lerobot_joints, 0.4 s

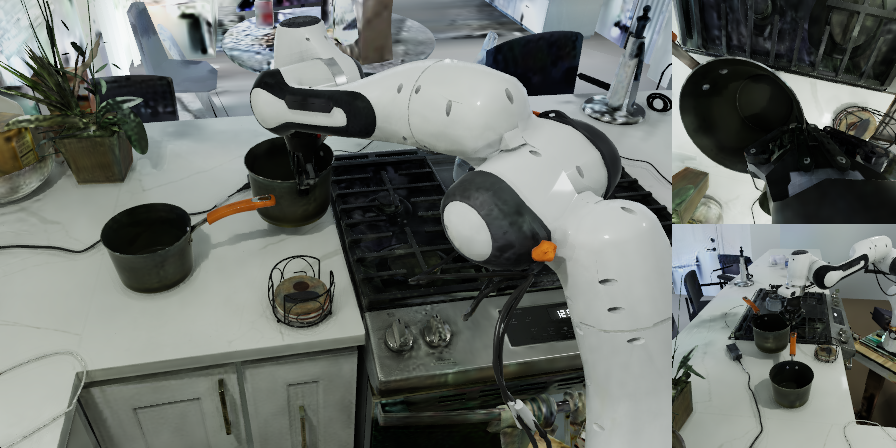R joints -6 28 -11 -75 4 110 -76, 704 -193 148, 8 -5 -100, -85 52 -9, 4. Camera 79 488 762, 49 -62 -61, -78 -62 0
{"j1.pos": -6.5, "j2.pos": 27.9, "j3.pos": -11.2, "j4.pos": -75.4, "j5.pos": 4.1, "j6.pos": 109.8, "j7.pos": -76.2, "grip.pos": 5}

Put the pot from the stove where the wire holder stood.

{"j1.pos": -5.9, "j2.pos": 31.0, "j3.pos": -11.3, "j4.pos": -74.6, "j5.pos": 4.5, "j6.pos": 112.3, "j7.pos": -72.5, "grip.pos": 0}
